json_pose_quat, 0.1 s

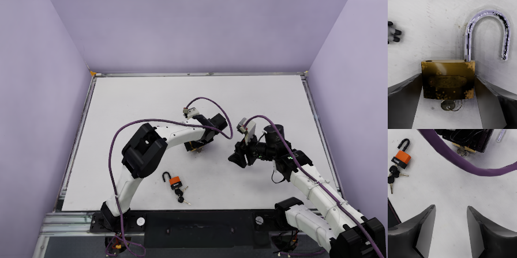R 213 -129 153, 41 74 -53, 78 -58 -21, 44. L 334 15 26, 50 30 -82, 45 -89 -5, 67. Camera -156 7 953, 51 1 -86, 0 -100 -2
{"right": {"position": [0.213, -0.129, 0.153], "rotation": [0.298, -0.803, -0.346, -0.383], "gripper": 0.044}, "left": {"position": [0.334, 0.015, 0.026], "rotation": [0.093, -0.929, -0.214, -0.288], "gripper": 0.067}}

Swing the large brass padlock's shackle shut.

{"right": {"position": [0.211, -0.118, 0.151], "rotation": [0.315, -0.795, -0.351, -0.381]}, "left": {"position": [0.326, 0.018, 0.065], "rotation": [0.025, -0.941, -0.124, -0.315], "gripper": 0.025}}
